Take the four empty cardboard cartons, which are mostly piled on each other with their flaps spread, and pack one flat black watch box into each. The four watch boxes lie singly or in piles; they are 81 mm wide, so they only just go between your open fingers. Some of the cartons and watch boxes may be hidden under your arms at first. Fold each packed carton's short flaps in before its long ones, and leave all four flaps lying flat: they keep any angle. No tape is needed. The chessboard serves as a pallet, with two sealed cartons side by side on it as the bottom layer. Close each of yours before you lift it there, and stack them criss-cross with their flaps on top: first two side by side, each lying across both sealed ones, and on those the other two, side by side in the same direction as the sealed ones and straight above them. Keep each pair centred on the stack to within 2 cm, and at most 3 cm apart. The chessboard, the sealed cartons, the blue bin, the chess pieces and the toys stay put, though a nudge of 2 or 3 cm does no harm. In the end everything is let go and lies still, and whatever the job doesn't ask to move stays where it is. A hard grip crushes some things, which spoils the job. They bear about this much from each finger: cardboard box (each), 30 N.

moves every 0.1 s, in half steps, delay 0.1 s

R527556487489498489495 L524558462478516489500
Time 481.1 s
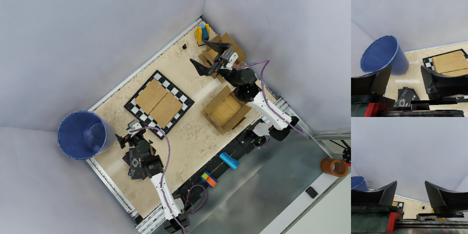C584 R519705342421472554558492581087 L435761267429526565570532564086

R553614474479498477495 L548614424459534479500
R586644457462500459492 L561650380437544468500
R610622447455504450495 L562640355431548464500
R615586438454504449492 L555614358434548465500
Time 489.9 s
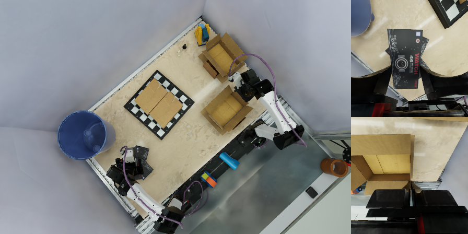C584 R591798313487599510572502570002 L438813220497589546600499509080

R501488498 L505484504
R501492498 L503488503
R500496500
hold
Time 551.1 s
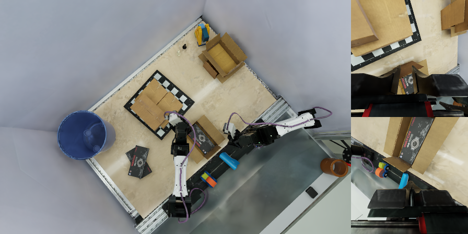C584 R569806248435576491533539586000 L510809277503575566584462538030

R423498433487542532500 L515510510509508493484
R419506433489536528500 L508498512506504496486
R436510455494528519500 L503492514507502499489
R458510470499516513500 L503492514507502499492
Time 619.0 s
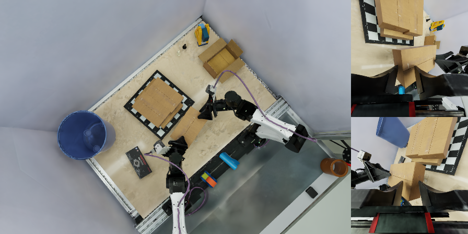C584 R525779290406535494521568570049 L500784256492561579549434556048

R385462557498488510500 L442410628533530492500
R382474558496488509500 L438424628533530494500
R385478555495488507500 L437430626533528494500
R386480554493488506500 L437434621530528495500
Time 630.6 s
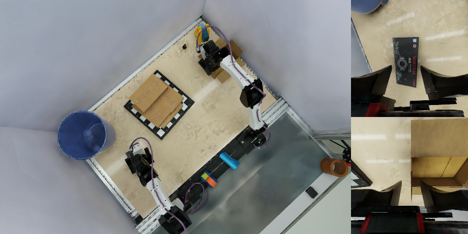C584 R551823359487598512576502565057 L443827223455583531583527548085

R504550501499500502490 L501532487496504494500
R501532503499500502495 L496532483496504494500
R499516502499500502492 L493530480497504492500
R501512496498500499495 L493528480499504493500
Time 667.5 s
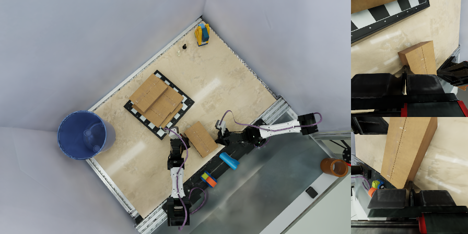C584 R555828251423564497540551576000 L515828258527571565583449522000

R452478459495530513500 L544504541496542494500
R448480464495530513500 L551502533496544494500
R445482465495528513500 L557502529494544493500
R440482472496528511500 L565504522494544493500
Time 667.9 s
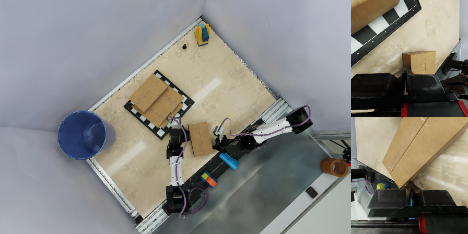C584 R551828243424565503546550573000 L517828268536571560586449509000

R439484476498526510500 L573504516494544493500
R437488486499524508500 L583504507494544493500
R440494493501524507500 L585504504492544493500
R452500502503520503500 L574504497494538493500
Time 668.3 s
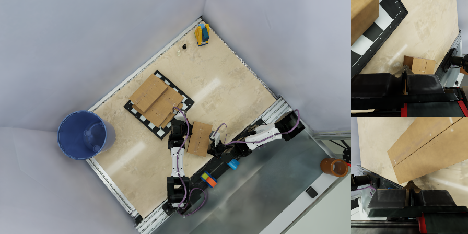C584 R543828237424565508551552569000 L523828276545571554586449494000

R464504509506518500500 L563504493493530495500
R491506518508514497500 L544504481491522494500
R510508523510514496500 L529504477490516494500
R541502516512502487500 L506490485488502493500
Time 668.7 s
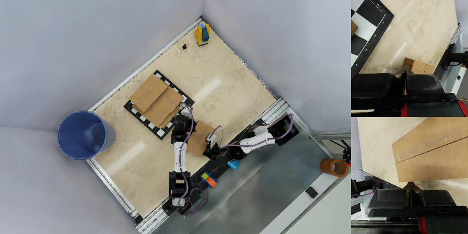C584 R538828235425565511554552566000 L528828279550571550585450485000

R562496507513492479500 L488476497488492493500
R566462507499474482500 L481438499495460485500
R563434514484462487500 L473406498503432475500
R539436542475460497508 L469408464505414472508
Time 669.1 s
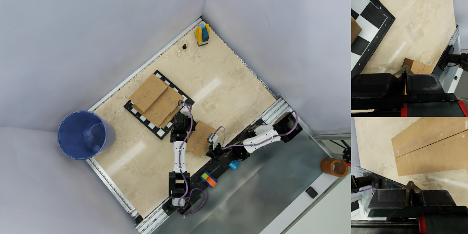C584 R543823234426567506552551568000 L527825280548571551585448492000

R522456565477460504508 L469410442511408472508
R522502574484462498515 L468442423509406471516
R529530568487460490511 L468474408505404472512
R531526558485458494517 L466504392496402473519
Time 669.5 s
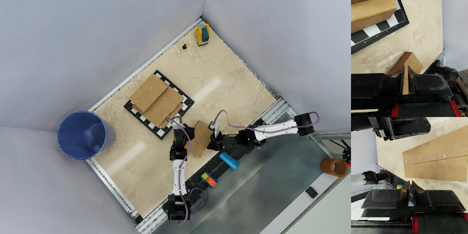C584 R542812247422562491544564563011 L521815269530566569576440526012

R530514555482458497510 L467516379492402477512
R530516559480458496517 L464514380494404478519
R530518566478460496511 L460512379497404481512
R520508573477466499518 L468514392498420484515
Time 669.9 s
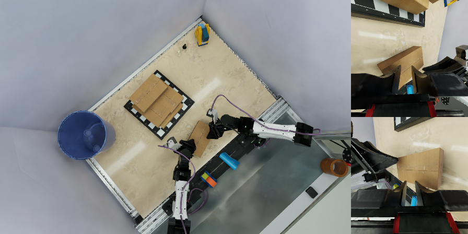C584 R543814262425563481541568561030 L519815250506566575552434554034

R515496577477472504511 L474518403496434488508
R510498562484482502511 L489514435497460490508
R507504548489492500505 L502512458497480492500
R509504514494492500500 L500518474497490497500
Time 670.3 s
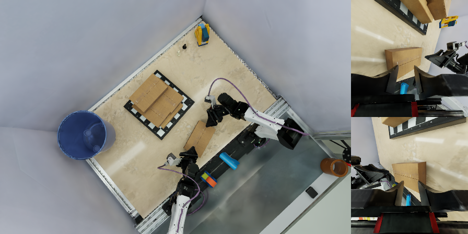C584 R542815279426562474540572556046 L519812240492563577532428562047

R510504496494492500500 L496522479494494500500
R511502489494492500500 L495524481495494502500
R511500489494494500500 L495524481495496502500
R511500489492496499500 L494524483494496504500
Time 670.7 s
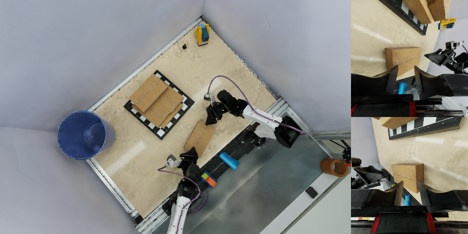C584 R542815281426562472539572557047 L520811239492563577529427562048

R513500490492496499500 L494524483494496504500
R510502491494496498500 L493520484495498502500
R507502492 L496512490
R505502493 L496506494
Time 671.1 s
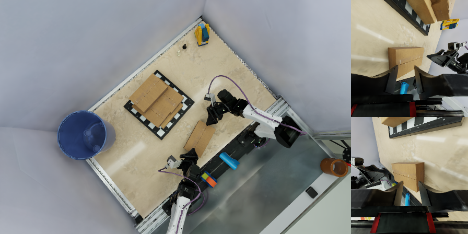C584 R543815280427561470539573556047 L519814237491564576529429564048

hold
hold
hold
hold
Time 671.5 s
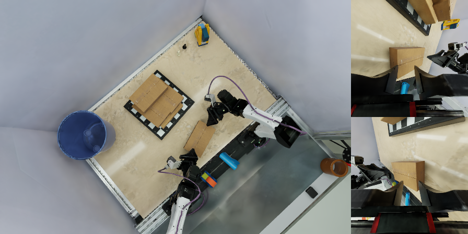C584 R544815279428562469539574556047 L519814236490565576529429564048

hold
R481518503504504506500 L507514505507500499500
R466538504507510509500 L512528509512500496500
R470556499506510507500 L512538513512500496500
R485568490503510499500 L514532523512500496500
R488546482501508498500 L521508539511500494500
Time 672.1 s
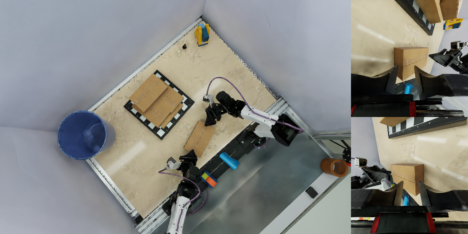C584 R541820279426560470538574556047 L519821235490565576529429564048

R484524474500506500500 L529492546511502494500
R491508464496498500500 L533470546515504489500
R499502459489494500500 L539448548521504485500
R506500464488494497500 L536438545523506486500
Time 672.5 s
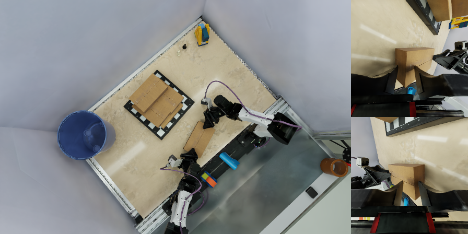C584 R539823276426560469537574556048 L520827237490566574530431566048

R509496462486494499500 L537438543520508487500
R510488465485496494500 L535434537516510487500
R511480468486498492500 L532432534513514490500
R512458470484500487500 L527414530508518490500
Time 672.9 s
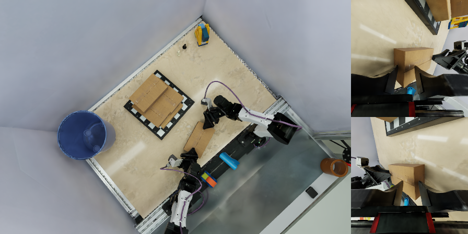C584 R540823275427560469538575555048 L521826237490567574530432566048

R510436476484504487500 L519398529506522491500
R498394488487508488500 L509358538508522490500
R496370494489510489500 L500334543508524490500
R489354500488510491500 L498316549511526489500
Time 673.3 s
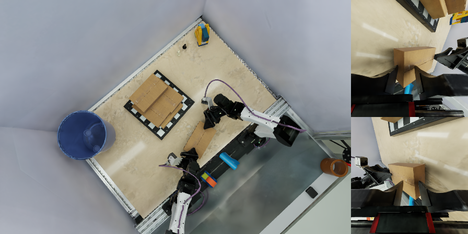C584 R539813275428562469542574552048 L520817238494570571534435567048

R487354499487510490500 L499310551512528487500
R478360506488510493500 L497306561518532488500
R468364515489510496500 L497304572522534487500
R432394540491510501500 L473326601532536489500
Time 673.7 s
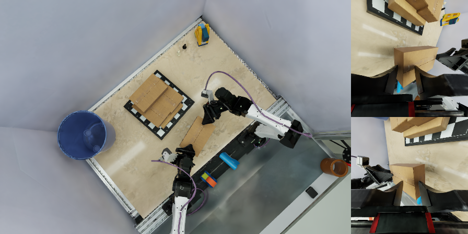C584 R533788281425561474542574553048 L513794244497571571537435566049

R403422558491510505500 L451344627539538490500
R385466568490508504500 L429390640538536491500
R379494570488508502500 L422416646537536493500
R382508565487508501500 L423434639535534493500
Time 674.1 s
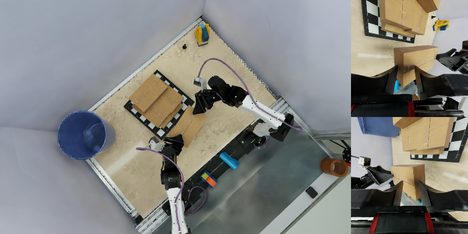C584 R519776294423560480544573552049 L498783257501571570538435565049

R385508562487508501500 L417440637535532494500
R396500549490506503500 L429434629535528494500
R409494539491504505500 L440432618536526497500
R435490517493500506500 L468428597536522497500
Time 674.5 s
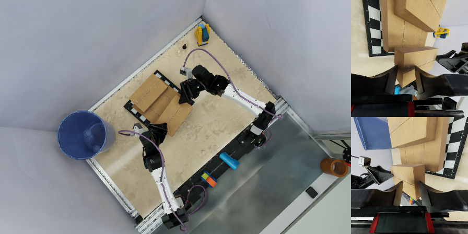C584 R502780307423561483547573549049 L479786272504572569538435566049

R453486499491496507500 L486426578536518497500
R473488481490496504500 L509426559534518496500
R481486473490496504500 L519426549534518496500
R487488469490496504500 L525426545534518496500
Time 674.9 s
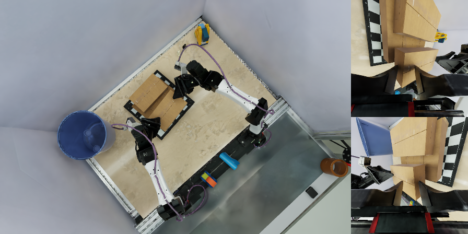C584 R496780313422560484547573549049 L472787278503572570539435565049

R487488469490496504500 L525426545532518496500
R487488469490496504500 L525426545532518496500
R487488469490496504500 L525426545532518496500
R487488469490494503500 L527430541532518496500
R487488467492494503500 L532438539531520493500
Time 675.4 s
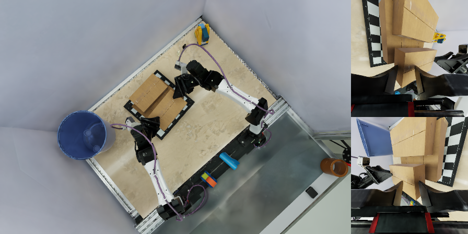C584 R496780313422560485547574548049 L471785279503571571539434564049

R487488467492494503500 L532440539529520492500
R487490467492494503500 L533440537529520492500
R487490467492494503500 L533440537529520492500
R479508483494496504500 L523456546530518495500
R473526498498498506500 L511474554531518497500
R469540503498498506500 L507488557531518497500
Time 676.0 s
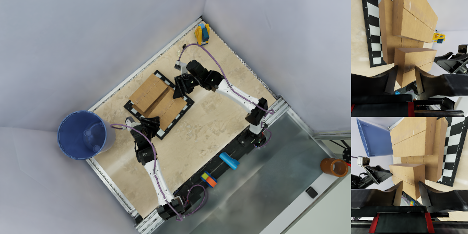C584 R496780313422560485547574548049 L471785279502570571539434564049

R466552504498498506500 L507502557529516497500
R477554499497498503500 L515506543524516494500
R484550496497500501500 L520506532521514496500
R493540497498502499500 L519500523517514496500
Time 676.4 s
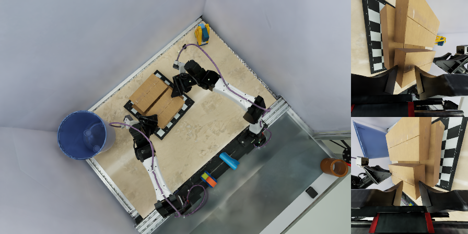C584 R494786316422560485548574548049 L468791282501569572540433563049

R497536501501504498500 L517498516515512495500
R500528504501504496500 L513494512510510496500
R504526506500504496500 L510498506509510495500
R512520509500504496500 L509494499507510494500
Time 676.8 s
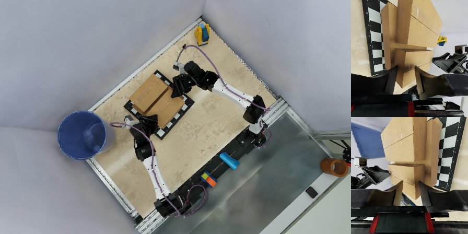C584 R494790316422561486549573547049 L468793282501569573540433563049

R517518511498502495500 L509494493507512492500
R527518513496500494500 L509490484506514491500
R535516514493498491500 L504486474506516491500
R536492527498502495500 L487462473506510496500
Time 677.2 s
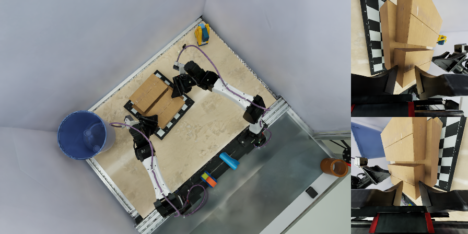C584 R495790315422561484549574547049 L468793282504568573540432561049

R533466548503506497500 L473442472507504499500
R520464547508506501500 L475444475506500500500
R513476533508504501500 L485446483509502504500
R511504515 L499460487507504503500
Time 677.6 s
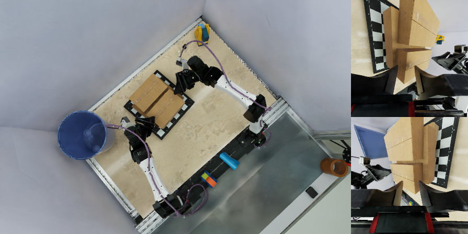C584 R498784320422560485549574546049 L465790280505567574539431561049

R512516509500502494500 L503470488506506502500
R509514510502502494500 L502476490504506501500
R508514512 L502476490504506501500
R508512512 L499476491504504501500
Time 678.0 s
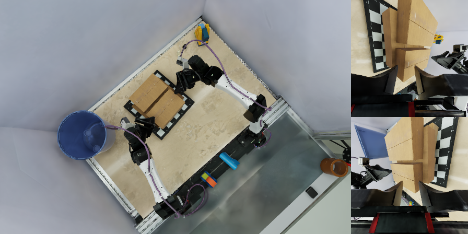C584 R499784320422561485549574546049 L465789279506567574540430560049

R506510513 L496476494
R504510512 L496484499
R503508510 L497494501
R501506507 L500506500
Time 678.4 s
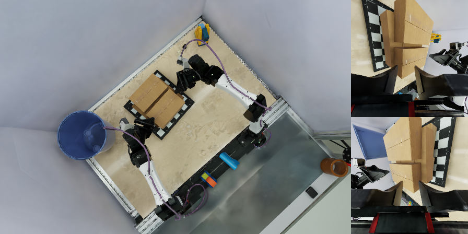C584 R499785321423562485550574546049 L465785278506565576541429557049

R501502503 L500508500
L499508502
L499508502
L499508502
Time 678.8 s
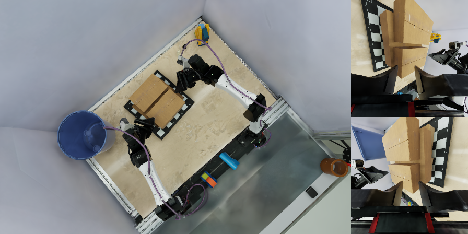C584 R499786321423562486551573546049 L465785278506565576541429557049

L499508502
L499508502
L499508502
L499506502
L499506502
L500506500
L499506502
L499506502
L500506500
L500506500
L500506500
L500504500
R561496526535494494506 L478508446492520531506
R619492552569486489506 L458512390486542561506
R664464548593484488521 L449492359484552584520
R675420536608484494518 L452464345488556594516
